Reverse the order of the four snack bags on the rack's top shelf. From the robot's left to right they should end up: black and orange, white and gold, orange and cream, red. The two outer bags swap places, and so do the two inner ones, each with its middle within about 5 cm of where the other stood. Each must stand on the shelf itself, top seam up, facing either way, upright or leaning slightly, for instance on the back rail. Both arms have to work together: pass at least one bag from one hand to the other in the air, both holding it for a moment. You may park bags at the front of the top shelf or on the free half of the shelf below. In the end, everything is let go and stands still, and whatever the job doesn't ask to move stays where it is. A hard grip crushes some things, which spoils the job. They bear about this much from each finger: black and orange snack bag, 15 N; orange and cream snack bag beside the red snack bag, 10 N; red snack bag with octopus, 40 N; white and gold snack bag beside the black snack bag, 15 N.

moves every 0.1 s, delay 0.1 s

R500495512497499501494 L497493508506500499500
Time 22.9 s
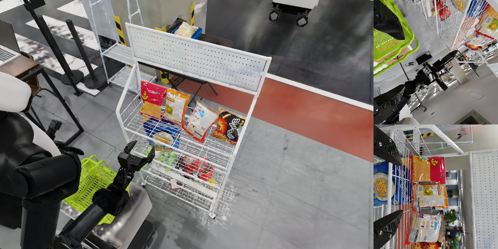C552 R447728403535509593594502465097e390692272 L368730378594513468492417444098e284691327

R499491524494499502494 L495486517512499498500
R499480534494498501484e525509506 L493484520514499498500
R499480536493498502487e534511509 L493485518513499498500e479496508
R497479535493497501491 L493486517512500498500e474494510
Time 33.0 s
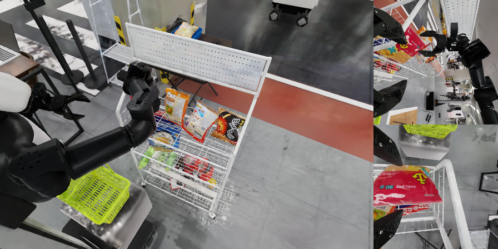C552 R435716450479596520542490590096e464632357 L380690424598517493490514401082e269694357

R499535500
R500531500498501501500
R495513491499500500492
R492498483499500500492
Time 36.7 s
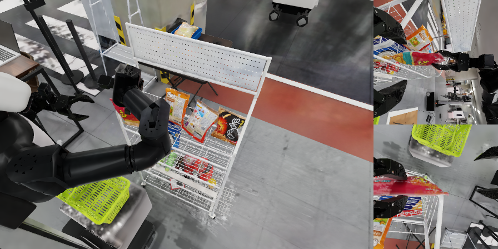C552 R429691423476593527518477596035e479622330 L386691423598518493490514402082e272695359

R499492489503494499490 L531505498
R500491489503495499490 L538505496
R499495492502497499490 L524503497
R499498497 L524503497499501499494
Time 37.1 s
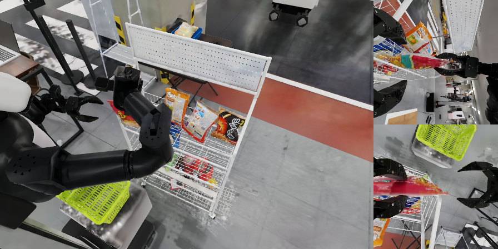C552 R429688419475592529511473596035e480621325 L397693423598518493490514402082e277698363

L531505498500500500494e513504514
L536504496500500499494e515504516
L532505496500501500489
L528505497499501500491
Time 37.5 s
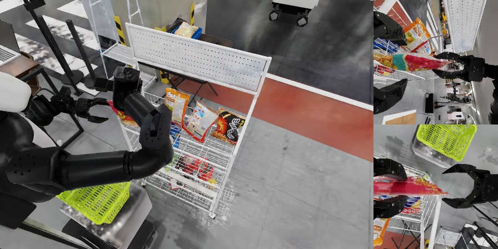C552 R429687419475592529510472596035e481621324 L409695422598517493491514401076e283699368

L524502497500500500493
L517502498
L514502498500500499493e503499510
L513502499499500499493e501499512
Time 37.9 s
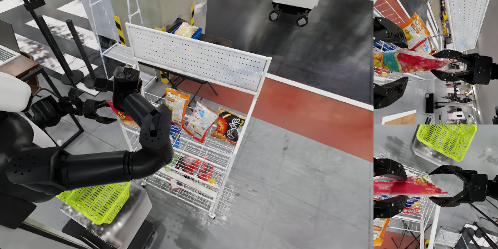C552 R429687418475592529510472596035e481621324 L418697421598517494491514401068e288701371

L510503498500501500495
L508502499
L507502500
L507501499
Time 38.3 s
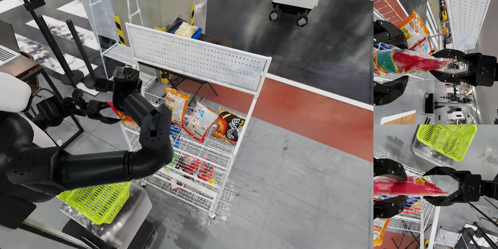C552 R429687418475592529510472596035e481621324 L421698421598517493490514402063e288700374

L507500499e501499508
L505500499e498498509
L503500499500500500460
L502500499499500500460
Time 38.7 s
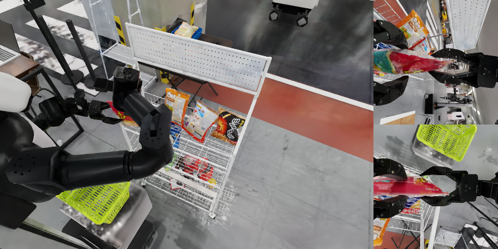C552 R429687418475592529510472596035e481621324 L423698421598517493491515402060e289700376

L501501500499500500460
L502500500500500500462
L502499498500501500474
L503500497500501500480e497498506
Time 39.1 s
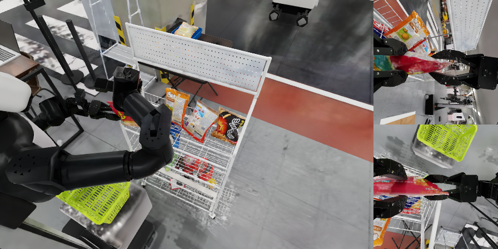C552 R429688418476593529510472596035e481621324 L423698422598517494491514401020e289700376

L502500497500501500481e497498505
L502499497499501500482
L501499497499500499482
L501499497
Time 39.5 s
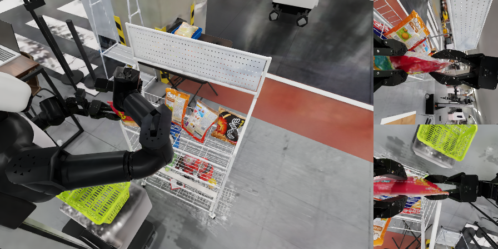C552 R429688419476593529510472596034e481621324 L423698421598518493491514401019e288700378

L501499497
L501499498
L501499498
L501499498
L501499498
L501499498
L501499498
L501499498
L501499498
R499500499500499500538 L501499498
R499500499500499500539 L501499498
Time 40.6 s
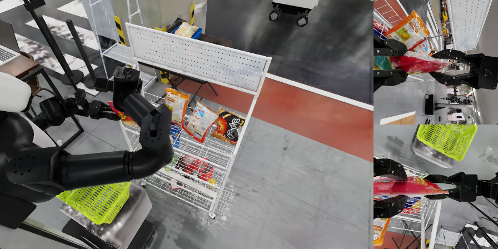C552 R429687419476592529510472596037e481621324 L423698421598517494491514401018e288700377

R500500499500500500534 L501499498
R503501500499501500517
R502501500499500500505
R502501500
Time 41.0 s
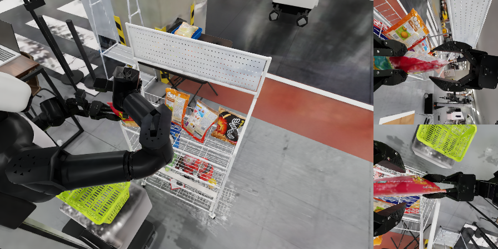C552 R429687419475592529509472596071e481621324 L424698420598517493491514401017e288700377

hold
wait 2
R511493493
R522484487
R518487491
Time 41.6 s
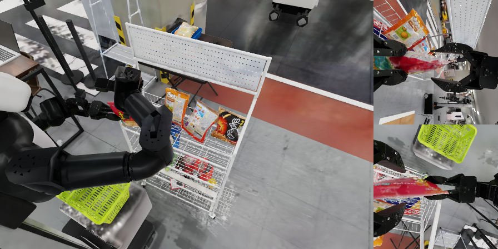C552 R431686416475593528509473596071e481621321 L424698420598517493491514401017e288700377

R519489493502503501500 L494500499
R525488489502505502500 L488500497
R533485487502507502500 L484501497
R519490492501504501500 L490502497
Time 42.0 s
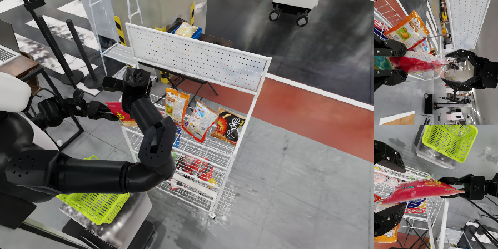C552 R443680411475592531515472595071e482621310 L420698420598517493491514401017e285699375

R520496496503509503491 L487502497
R528500496505515506491 L481500495
R535502495505519507487 L477501495
R532504495504518507491 L477501495
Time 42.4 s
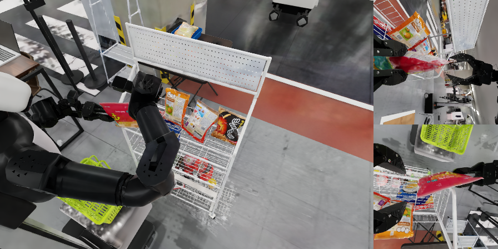C552 R452679410476589539531469590064e482622302 L414698419598517493491514401017e280698373

R530505497505518506488 L476502495
R531506497505518506492 L475501496
R530507498505518507489 L475501498499499501490
R530508500505518507492 L476500499
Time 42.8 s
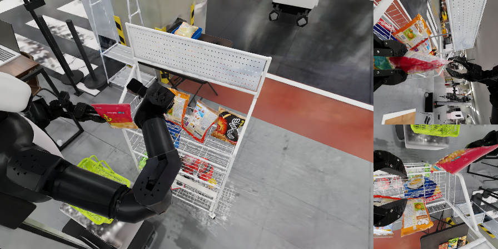C552 R464681409479583551555467576052e481624292 L405697417598517494491514401016e272695368

R530510502504519507489 L476500500499499501490
R529511503504519507492 L476500501499498500490
R529512505504518506489 L476500501499498500490
R529513506504518506492 L476501501498498501490
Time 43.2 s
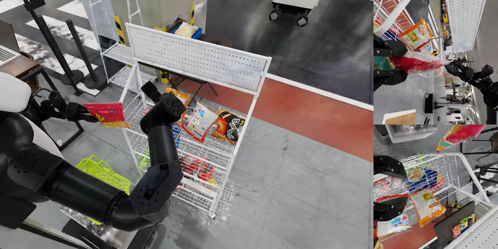C552 R475684411486577562576468557041e480626288 L396697417599517495493513401016e266691364

R527516508504519507490 L476500503
R527518508504519507493 L476499503498498500490
R525519509504518507490 L476499504498497500490
R524520511504518507493 L476499504498497501490
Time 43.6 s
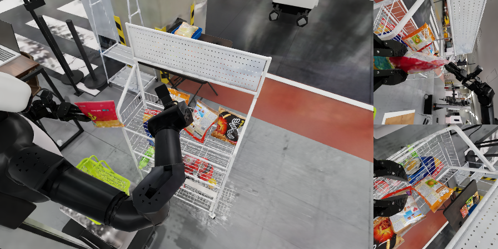C552 R487689415497572569591473532030e480627288 L386696418599517498496510401016e260688359

R524521512504518506490 L476499504
R524521512504518506493 L476499504498498500490
R524521512504518507490 L476500504498497500490e496494483
R524521512504518507493 L476500504498497500490e497494483
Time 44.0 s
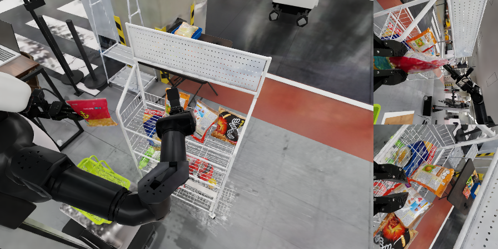C552 R498697421510566574598482502019e481630293 L375695420599517501500508400016e256684353

R524522512504518507491e502516514 L476498504498498500490
R524522512504518507494e501518515 L476499505498498501490
R523522513504518507493 L476499505498497501490
R521519511504517506500 L478499504499497500490
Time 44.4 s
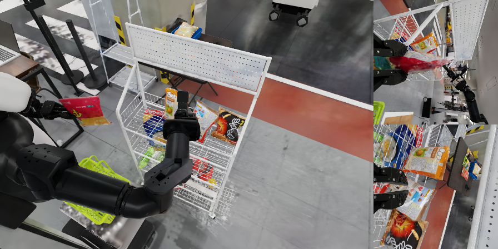C552 R508704426523563574597492476009e482634298 L366694422598518503503505400016e254681348

R514513507503511504500 L485499503
R512511505502509503495 L486500503498498500490
R512509506502509503500 L486500502
R509509506501507503500 L486500502
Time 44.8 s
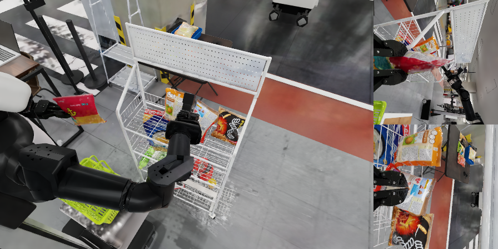C552 R512708429530562573593498463001e482637302 L361694423598517505505505400016e253679344

R507506503501505502500 L491500502
R504503501 L492500502499499500490
R501502499 L492500501e503500493
L492501501499498500490
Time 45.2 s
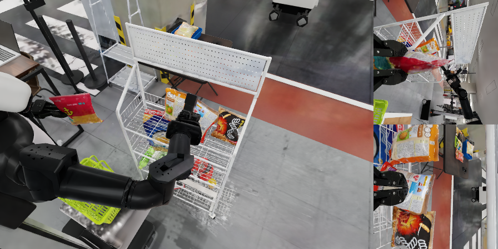C552 R514710430533561572591501458000e482639304 L357693423598517506505504400016e253678343

L493501502
L494501502
L494500501
L494500501
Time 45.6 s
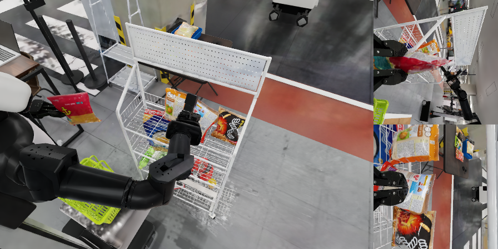C552 R515710430533561572591501458000e482639304 L354693424598517507507503400016e253677341

L497500501
hold
hold
hold
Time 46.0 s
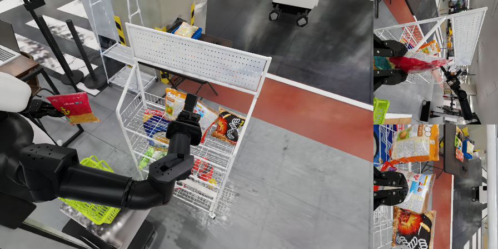C552 R515710430533561572591501458000e482640306 L353693424598517507507503400016e253677341

R505500512
R511500524
R515498533
R518496534
R518496533
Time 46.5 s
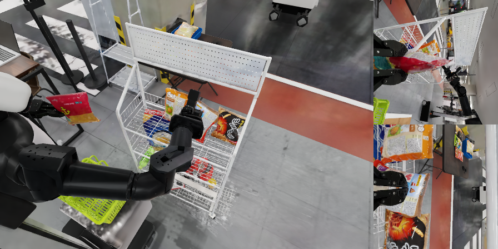C552 R519711441533562571591501458000e481641316 L353693424598517507507503400016e253677341

R518497533
R519498533500499499500
R516498528
R515502525
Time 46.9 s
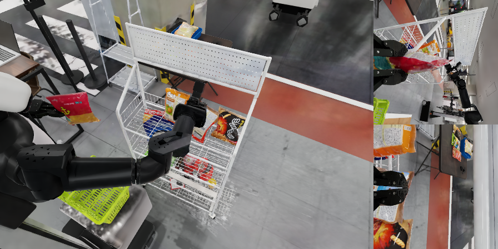C552 R525710454532561572591500459000e477643331 L353693424598517507507503400016e253677341

R515505525
R510511517
R506514506
R500511490
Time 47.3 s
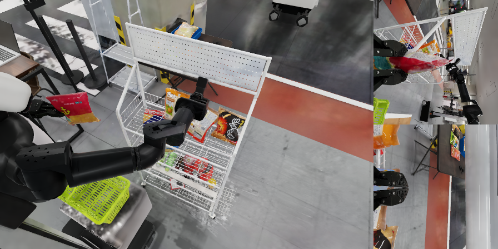C552 R529713461533561572591500459000e473644340 L353693424598517507507503400016e253677341

R493507479
R491503471e515506461
R488503468e513506458
R487504465
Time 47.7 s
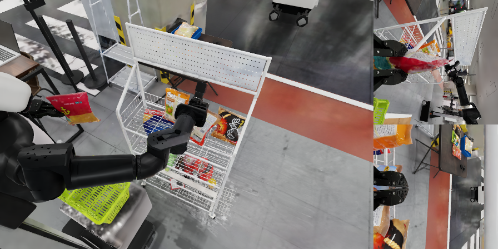C552 R527714453533561572591499458000e477645331 L353693424598517507507503400016e253677341

R488504463
R492504475
R493504479
R491503477
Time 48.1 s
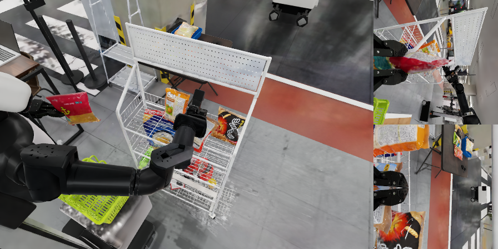C552 R523714441533561572591500459000e480645316 L353693424598517507507503400016e253677341

R494490480
R494478490
R482475499497495494500
R471480502494490488500
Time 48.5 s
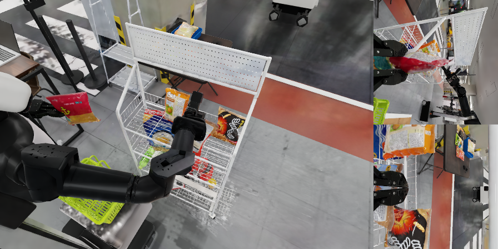C552 R521710435533562571591498459000e481642310 L353693424598517507507503400016e253677341

R475491503496492492500
R476495502496493492500
R472497499493491488500
R460496502492488487500
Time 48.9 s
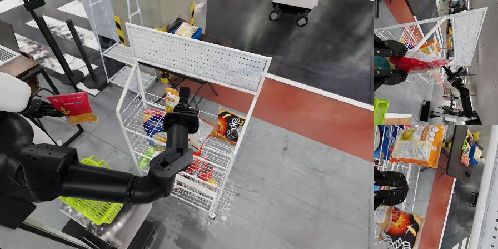C552 R509707435534563570594479472000e482640310 L353693424598517507507503400016e253677341

R460495503493488487500e499502506
R461496503493488487500e499503508
R461496502492488487500
R461498503492488487500
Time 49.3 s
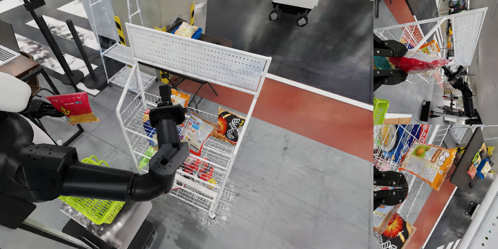C552 R496706435535564568592462489000e481640312 L353693424598517507507503400016e253677341

R462497505493488486500
R463503506492488486500
R463506508492487487500
R465509511493488487500
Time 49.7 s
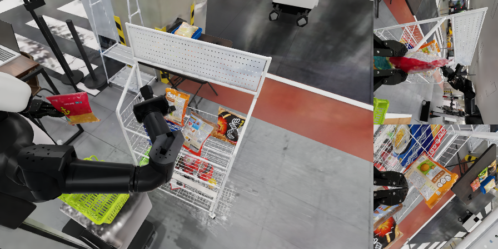C552 R481706437537565567583445508000e480640321 L353693424598517507507503400016e253677341

R467512511493488486500
R478509507495493492500
R481511508495494492500e491509521
R480515512494492489500e487511528
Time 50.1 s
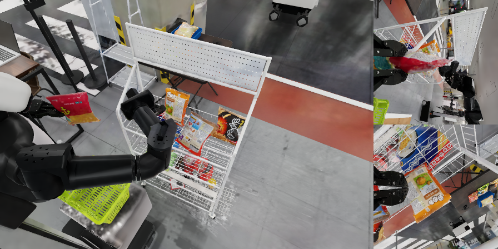C552 R470710441538565566571434524000e477642331 L353693424598517507507503400016e253677341

R478515511495492493500
R482519509495493493500
R484522512494493490500
R480522513494493491500
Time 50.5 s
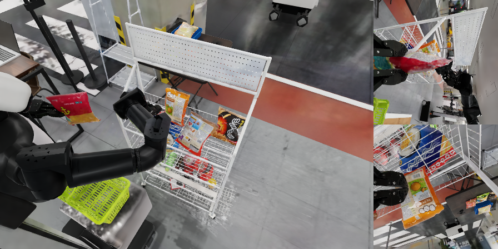C552 R461718446539564566557427537000e472645342 L353693424598517507507503400016e253677341

R484519512495493492500
R487518511495494492500
R487517510495495493500
R489513508496496494500
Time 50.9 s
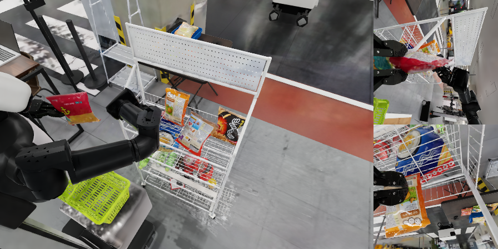C552 R455724451540564565547425546000e466647351 L353693424598517507507503400016e253677341

R496508505498497496500
R496507504498498497500
R497506504498498497500e493493511
R495506504498498497500e492492511
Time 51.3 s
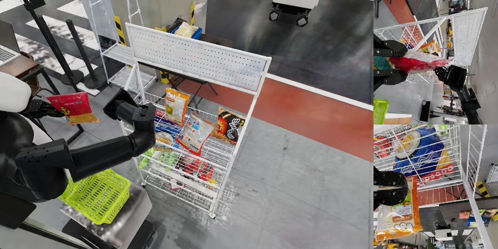C552 R452728453541565565541424550000e462647356 L353693424598517507507503400016e253677341

R500503504499498496500
R499504504499498497500
R497504504498498498500
R497505504498499498500
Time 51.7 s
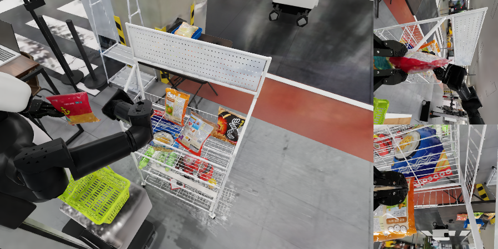C552 R449730454541565565537424553000e460646359 L353693424598517507507503400016e253677341

R499502503
hold
R502501499
R502501499
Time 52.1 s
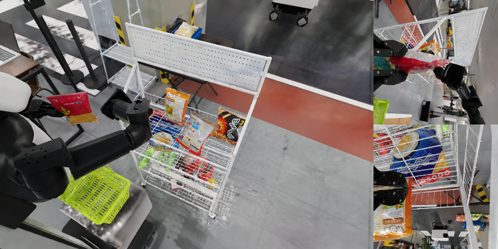C552 R449730455541564565536423553000e458646361 L353693424598517507507503400016e253677341

R502501499
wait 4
R506510508
R511519516
R516525519
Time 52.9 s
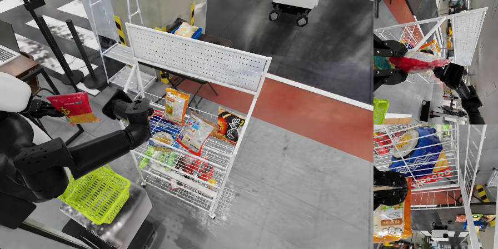C552 R451734458541564565536423554000e457647362 L353693424598517507507503400016e253677341

R517526519
R514520513
R514520513
R515523517
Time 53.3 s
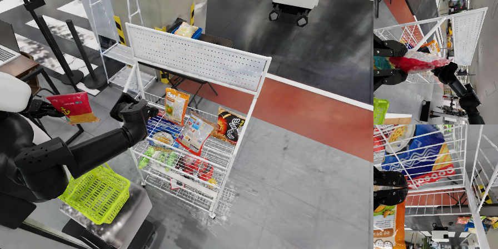C552 R457742465541564565536423554000e452650364 L353693424598517507507503400016e253677341

R513517511
R516508500
R519502494
R529501488500502499500e516503486
